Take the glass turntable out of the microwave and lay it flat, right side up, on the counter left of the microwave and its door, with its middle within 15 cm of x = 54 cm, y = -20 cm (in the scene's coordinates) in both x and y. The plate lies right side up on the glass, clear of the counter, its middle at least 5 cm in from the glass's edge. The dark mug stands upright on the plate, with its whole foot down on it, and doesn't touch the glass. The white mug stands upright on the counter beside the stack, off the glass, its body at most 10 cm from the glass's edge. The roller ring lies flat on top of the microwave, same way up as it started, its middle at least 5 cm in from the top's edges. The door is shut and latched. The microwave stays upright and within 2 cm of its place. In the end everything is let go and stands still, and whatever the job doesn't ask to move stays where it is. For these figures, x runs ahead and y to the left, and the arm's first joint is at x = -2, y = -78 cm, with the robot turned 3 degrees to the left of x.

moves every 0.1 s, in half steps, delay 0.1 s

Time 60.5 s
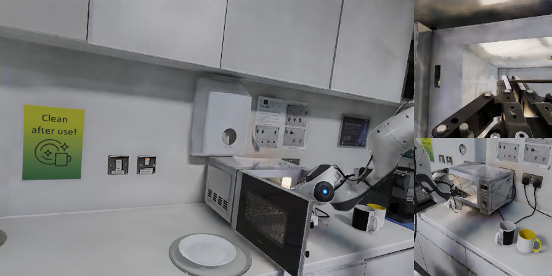C505 R593595533488545589401501486008e674496423

R575460392505506502492
R574460393505504502492
R573454396505504502492
R572448398506504504492
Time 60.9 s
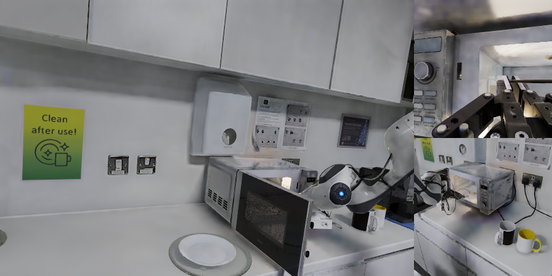C505 R600592520489544589401502487008e679491410

R570434408504504505492
R567420416504502505492
R563406436
R559396451
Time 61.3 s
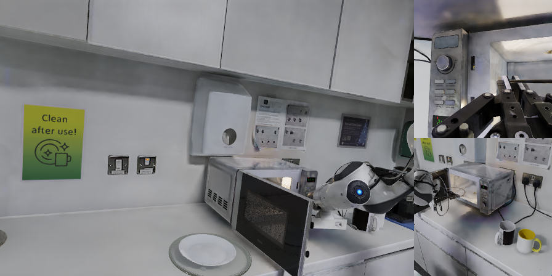C505 R605587510489544589401500488008e685488398

R556390469
R551390481
R548394489
R542396491
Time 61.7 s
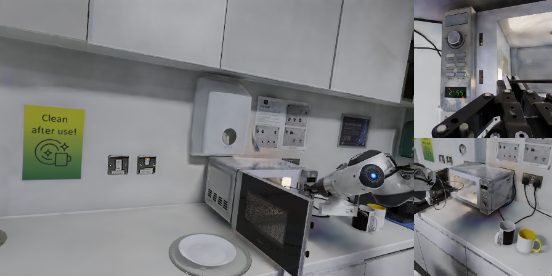C505 R611570506489543590401500488008e694488383

R540400497
R538402500
R530408517
R522412534
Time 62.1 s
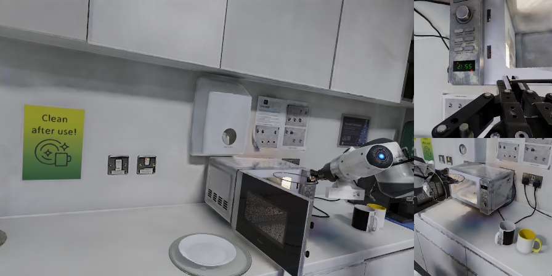C505 R615557507490543590401500489008e698490376

R511434557
R502452574
R492480587
R485498600
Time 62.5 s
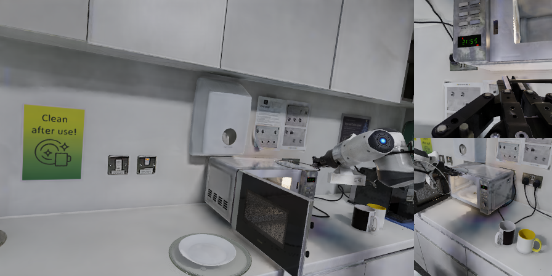C505 R617545513490541590401500489008e700490376

R480510609
R478512614
R477510617
R476510615
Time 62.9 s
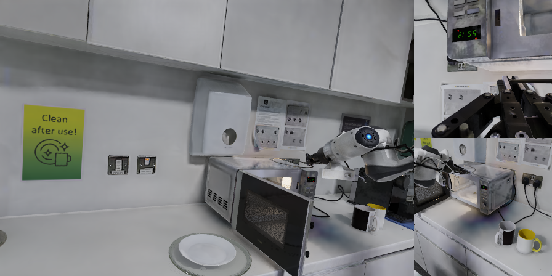C505 R616545526490543590401500489008e695488387

R476508615
R477508612
R477506612
R477506612
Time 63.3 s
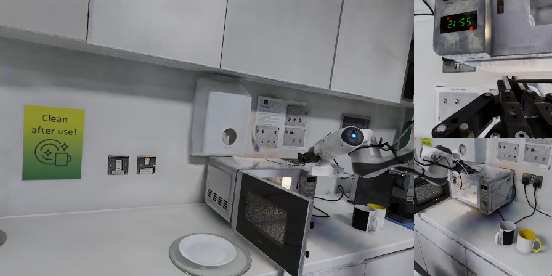C505 R613547542490544589401500489008e689488402

R482504584
R484504578
R485504571
R489500562
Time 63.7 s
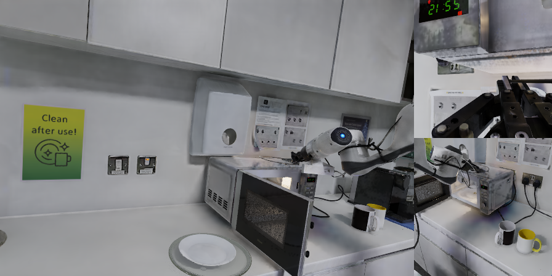C505 R611549553490544589401499489008e685490412

R490506555
R491512546
R494510534
R493512528
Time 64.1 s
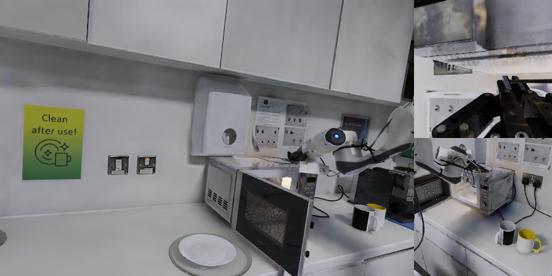C505 R609550561490544589401499489008e683492419

R495512522
R497512521
R499508516
R499510516
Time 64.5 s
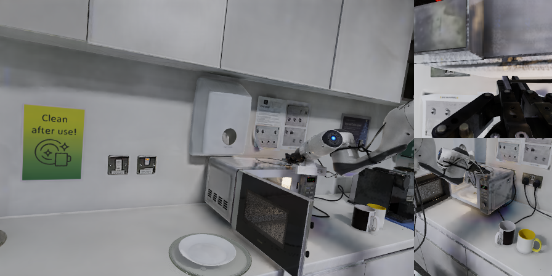C505 R608552564490544589401500488008e681493422

R498510514
R499512516
R500510513
R501506511
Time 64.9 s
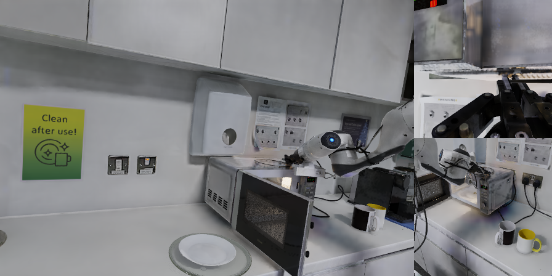C505 R607554565490544589401501488008e681494423

R502504508
R503504505
R503504505
R504504503
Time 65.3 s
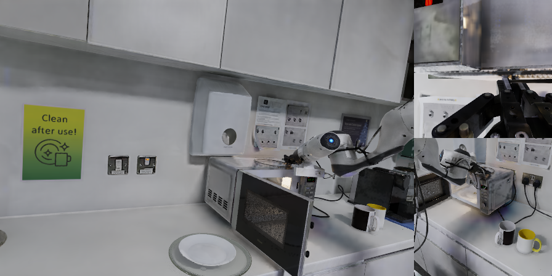C505 R607554566489543590401500488008e681494424

R501504502
hold
R499504498
R499504498
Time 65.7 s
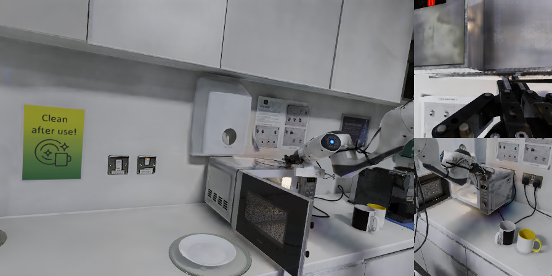C505 R608554566489542590401500488008e681495424

R499504498
R499504498
R499504498
R499504498
R499504498
R499504498
R499504498499500498514
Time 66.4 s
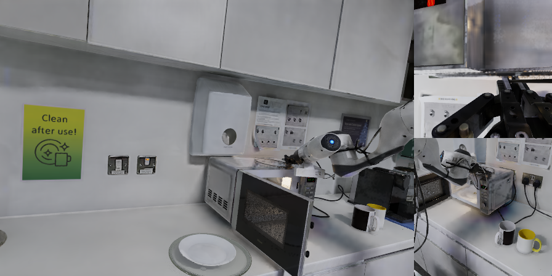C505 R608554566489542590401500488008e681495424

R499504498499500498514
R499504498499500498514
R503504501499502498507
R508504503
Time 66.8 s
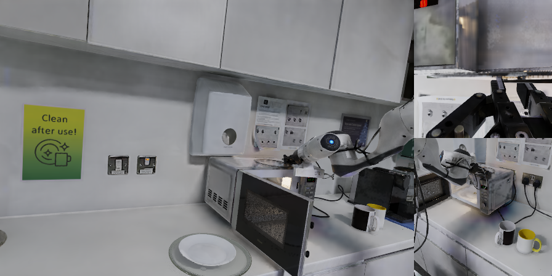C505 R607554566489542590401500487022e680495424

R508504503
R508504503
R508504503
R507504501
R505504502
R504504500
R505484497
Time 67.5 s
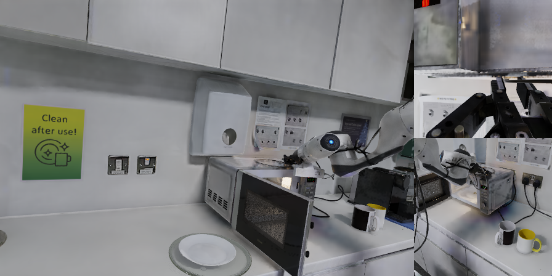C505 R607554566489542590401500488022e680495424

R504466494
R504444480
R504422467
R501406445502498499500
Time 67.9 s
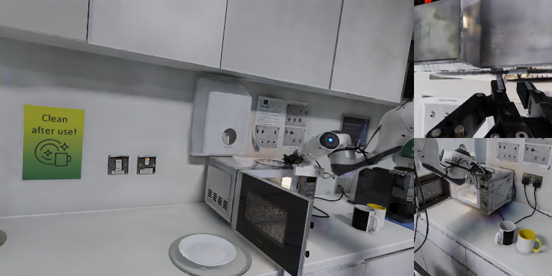C505 R608553566490544589401500489022e681494424

R496400425502496499500
R485420406496494497500
R475442395493492494500
R468462389489490492500
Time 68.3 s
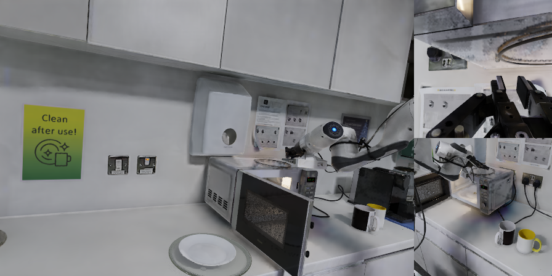C505 R606545561489545588401500488022e682492418

R463472387488488493500
R462476390488488493496
R463474392488488493500
R464474393488488493495
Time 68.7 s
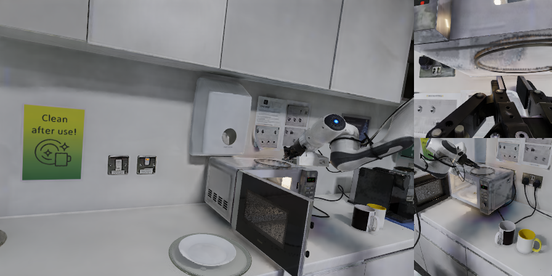C505 R599545548486553584401501483022e684490411

R464472395488488493500
R464472395488488493500
R464472395488488493500
R463472396488488493500
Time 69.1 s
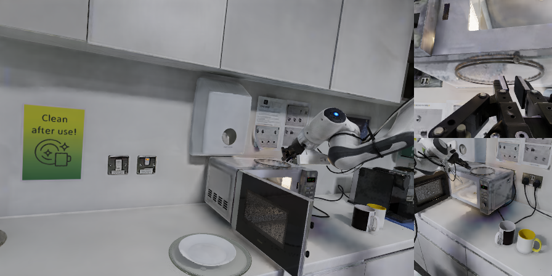C505 R592546533484562577403503477016e685489405

R463470398489488494500
R462470401489486494500
R462470401489486494500
R463470402489488494494
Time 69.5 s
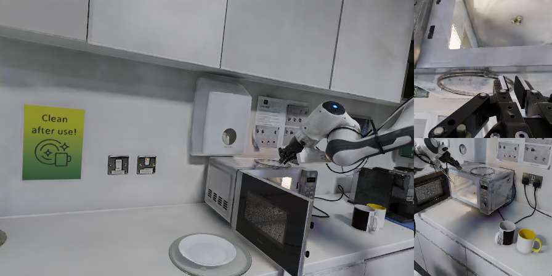C505 R585547520482569570404505471016e686488400

R463470402489488494494
R462470403488488497494
R458468405488486497500
R457464408488486497500
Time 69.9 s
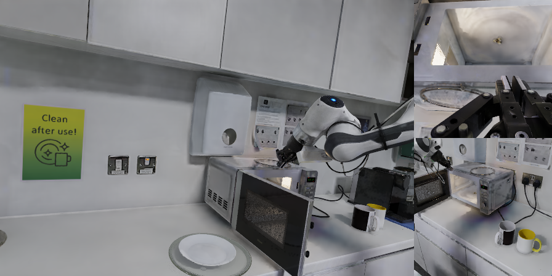C505 R579549507481576563406505465010e686488398

R456462410489488496500
R454462411489488496500
R452462412488488497500
R452462412488488497500
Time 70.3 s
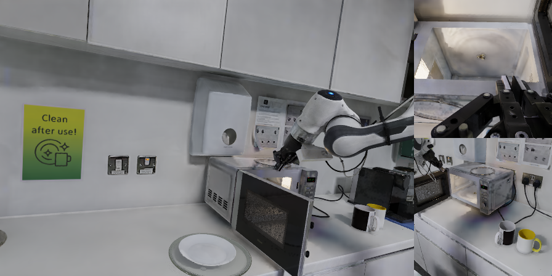C505 R572550493481581555409505460010e686488396

R451462415488488497500
R448464416488486497495
R446466417486486498495
R442468419486486498495
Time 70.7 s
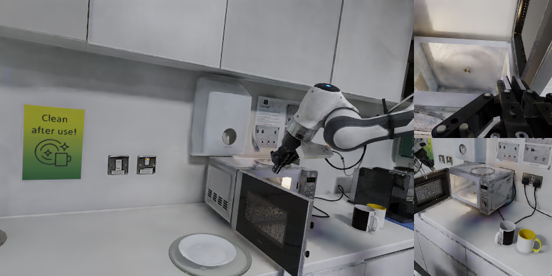C505 R567550482481586548411505455009e686488395

R442470419486488498500
R441470421486488498500
R444470427487488500500
R452468445489490501496
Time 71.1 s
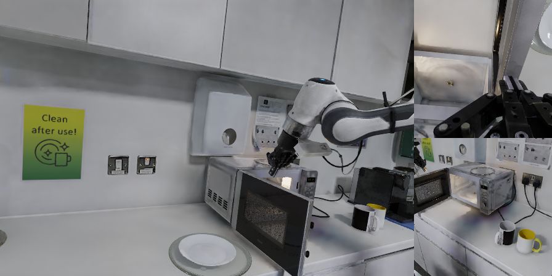C505 R560551467482590538414504449004e683488396

R459466455492492502496
R464466461492494502497
R468466464494494501500
R470464468495494503500
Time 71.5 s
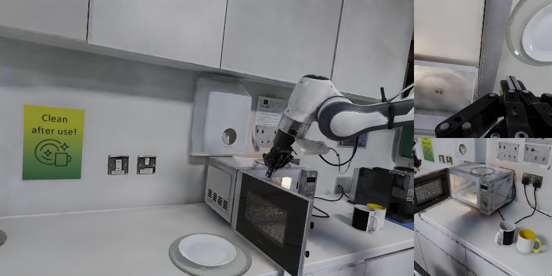C505 R556551461482593533415503447000e681489397

R472464473497494504500
R478464482497496504500
R482464484
R482464484497496504500
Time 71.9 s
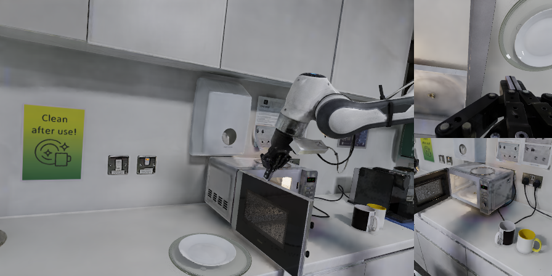C505 R553551456483594530417502445000e679489398

R481464482497496504500
R479466479497496504500
R482466484
R484464490
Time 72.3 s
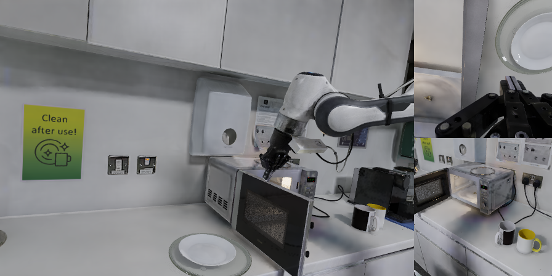C505 R552551454483595528417502444000e678490399

R487464495
R489464496501498506500
R489464496503498505500
R489464496503498505500
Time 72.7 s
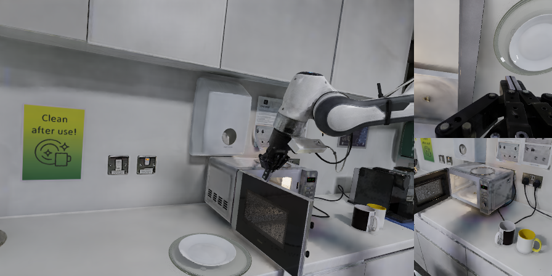C505 R551551454483595527417502444000e677490399

R492468497
R496478497
R502488499
R504496498
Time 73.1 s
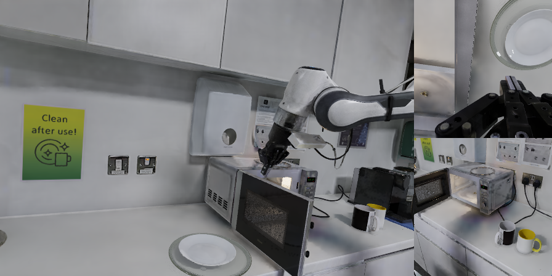C505 R550547453481594528418500443000e677490399

R504500500
R504502500
R504500500
R504500500
R504500500
R504502500
R504502500
R503504501
R503504501
R504524500
R504544500
R504568500
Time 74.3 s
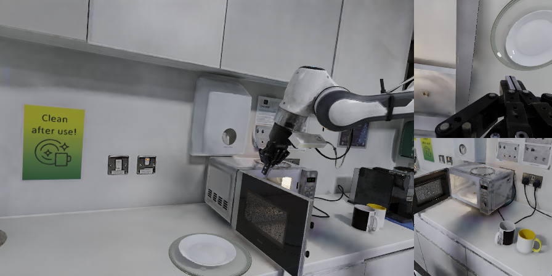C505 R550547453481594528418501443000e678490399

R503584501
R514580507
R528570513
R548544522503504505500
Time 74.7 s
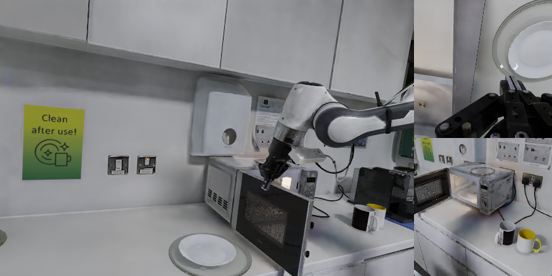C505 R552558452483595527419502442000e678490399

R561522527503504505500
R572506526503504505500
R576498526503502505500
R584498529503504505500
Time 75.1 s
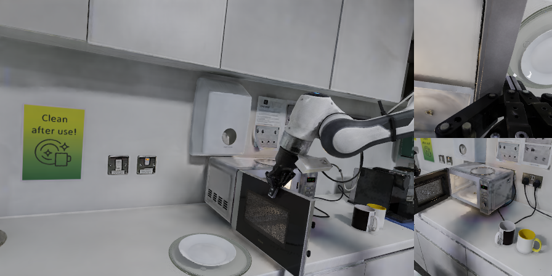C505 R560565456483595527417502444000e683489396

R587498530503504505500
R589500534503504505500
R588498536503504505500
R584498543504504505500
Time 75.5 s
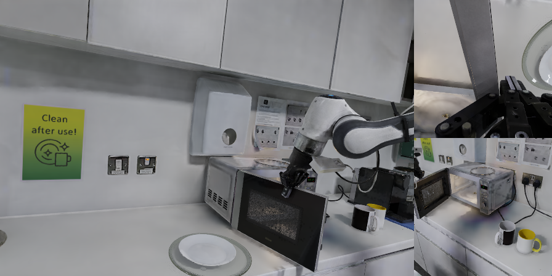C505 R573565460484595527416501446000e691488390

R581496546504504505500
R575496553504504505500
R571496557503504505500
R564496563503504505500
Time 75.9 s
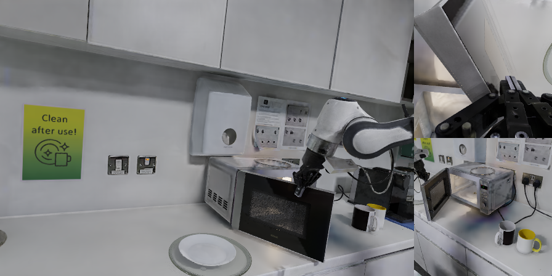C505 R586565467485595528414502448000e697488386

R560496567503504505500
R553496572504504505500
R551496576504502505500
R544496581504502505500
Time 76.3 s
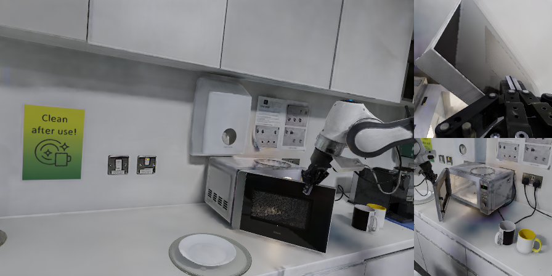C505 R597565477485595528413501451000e700488385

R542496584
R534496588504502503500
R530496592504504503500
R519498597
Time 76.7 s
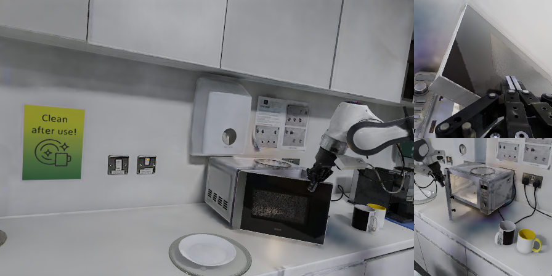C505 R605565487485595529412501453000e701488386

R513498604
R505496610503502501500
R499496615503504501500
R493496618
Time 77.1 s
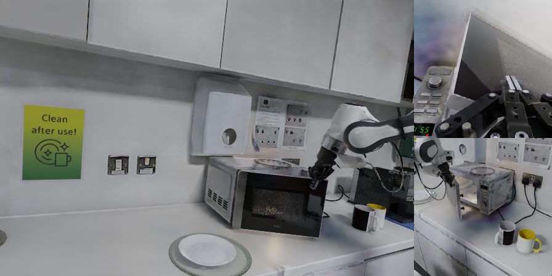C505 R611565499485594530411500454000e699488390

R488498620503504501500
R484498622
R481498621
R475500617503502501500
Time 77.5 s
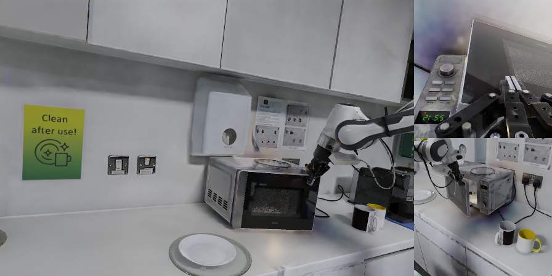C505 R613564512486594530410500456000e693488397

R471500613
R464502607
R460502604
R460502603502502499500
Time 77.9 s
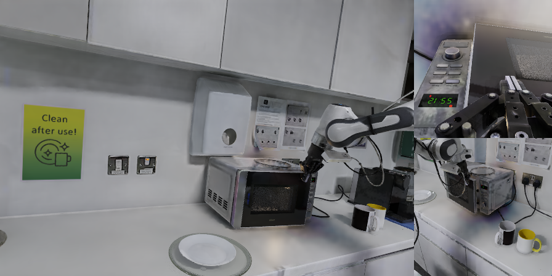C505 R612564524486594530409500458000e688489406

R460504603
R467502581
R470502573
R475502565
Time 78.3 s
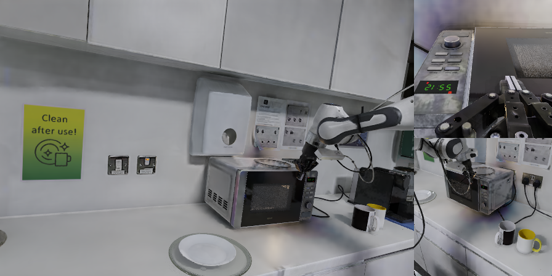C505 R610565531487595529409500458000e684490412

R478502557505500502500
R492502530506500504500
R504502505508500503500
R518502483507500501500
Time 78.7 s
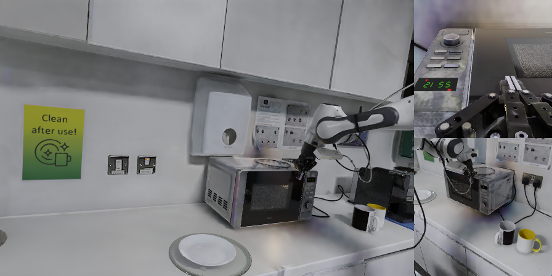C505 R609565532487595528409500458000e683491413

R530500464507500501500
R532500461507500501500
R536496463507500501522
R537496470506500499522
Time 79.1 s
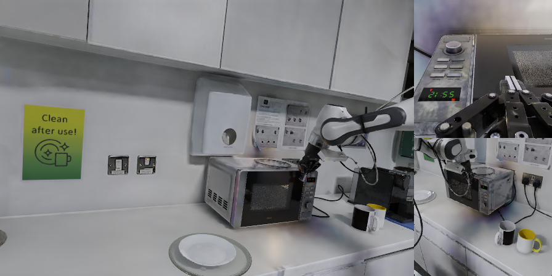C505 R612565527486595528409499458001e686489409

R536498477506500499521
R533498485506500499512
R527500492506500499500
R519500498506498499500
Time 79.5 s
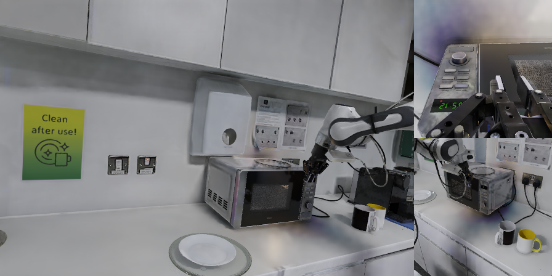C505 R617565523486595528409498459023e690488404

R516500501506498499512
R514500502506498499512
R516498501506498499510
R516498501506498499500
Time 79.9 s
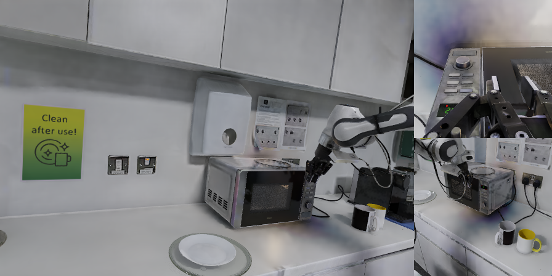C505 R619565521485595528409498459032e691488402

R512496503506500499500
R508498507506500499500
R504498509506500499500
R501498511506500499500
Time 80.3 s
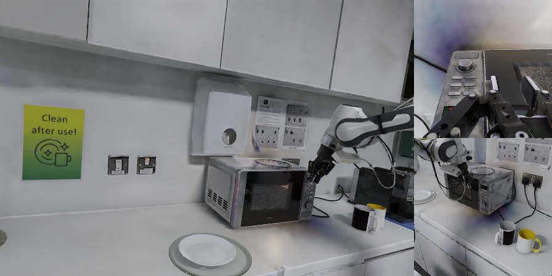C505 R621565520485595528409498459034e693488400

R501498513506500499500
R500498513506500499500
R501500511505500497500
R502500508
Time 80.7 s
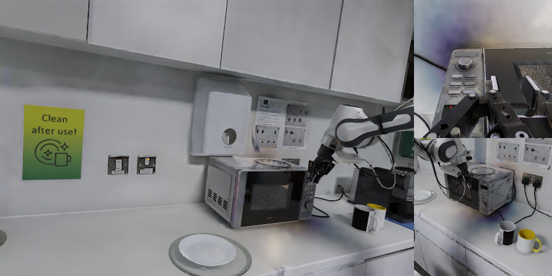C505 R621564520485594529409498459034e693488400

R503500505
hold
hold
hold
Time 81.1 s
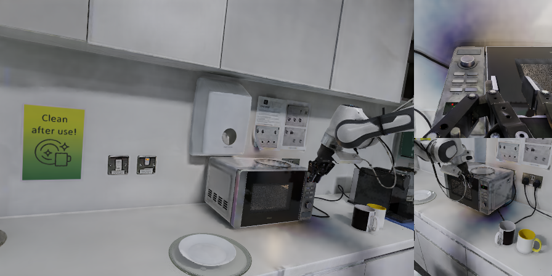C505 R622564521486594531409500458034e693488400

hold
R576526544497518499500e500502513
R756582614490552498500e506504541
R746580611490548498500e506504541
